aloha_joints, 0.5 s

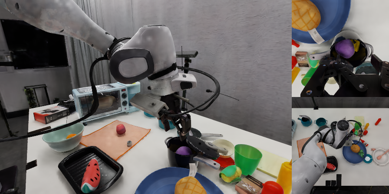R joints 5 31 -24 -101 24 141 -28, 687 -198 138, 22 -1 -97, 6 100 0, 70. Camera 352 -493 408, 57 77 -29, 79 -61 -5
[0.083, 0.542, -0.420, -1.762, 0.412, 2.462, -0.488, 0.79]

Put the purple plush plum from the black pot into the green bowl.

[0.009, 0.700, -0.358, -1.645, 0.495, 2.510, -0.559, 0.79]
